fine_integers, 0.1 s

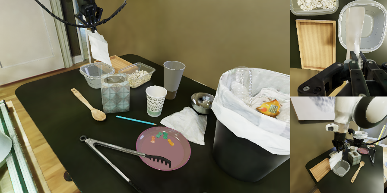R 506 324 276, 18 0 -98, -98 -7 -18, 9. Camera 119 -484 504, 56 61 -57, 76 -65 5
50605,32423,27636,-22037,20522,-1960,883

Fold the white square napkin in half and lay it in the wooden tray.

54149,35645,27970,-21515,20423,-2260,0
